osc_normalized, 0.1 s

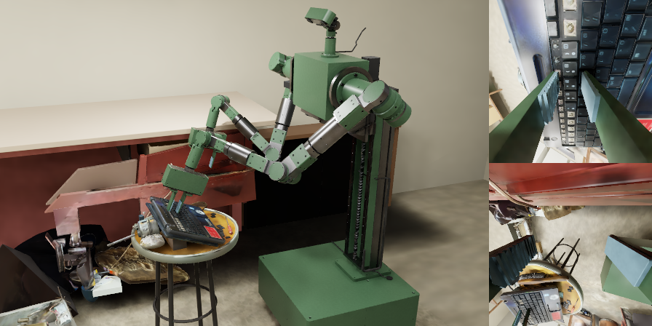R 394 -398 128, 28 1 -96, -96 -3 -28, 86. L 601 -26 105, 41 0 -91, -91 -5 -41, 28. Camera 938 1681 909, -32 -88 -34, -94 34 0

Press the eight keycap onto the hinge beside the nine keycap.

[0.000, 0.000, 0.000, 0.000, 0.000, 0.000, -1.00, -0.046, 0.000, 0.043, -0.001, 0.020, 0.002, 0.40]
